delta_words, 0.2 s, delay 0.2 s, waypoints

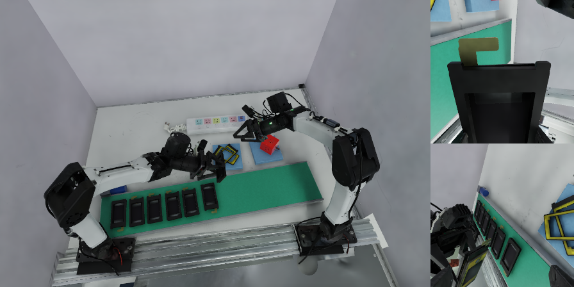R 79 770 528, -89 45 -10, 39 84 37, 87. L -11 784 401, 88 47 5, 46 -88 7, 57. Camera 967, -2 84 55, 100 3 0

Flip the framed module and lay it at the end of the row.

R right 46 down 38 away 4 tipaway 2 ccw 4 tipright 14 open 1 L left 1 down 34 near 8 tipnear 2 ccw 3 tipleft 17 close 16
